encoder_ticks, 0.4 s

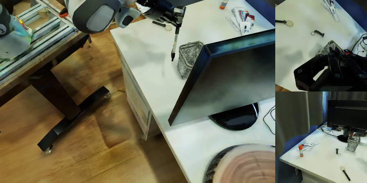R joints -19 29 42 -140 -48 200 139, 467 381 230, 30 64 -71, 89 9 46, 10. Camera 668 -36 626, -30 34 -89, 75 66 1
1830,2379,2530,450,1507,4325,3635,10

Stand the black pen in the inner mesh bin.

1633,2749,2765,595,1505,4261,3675,0
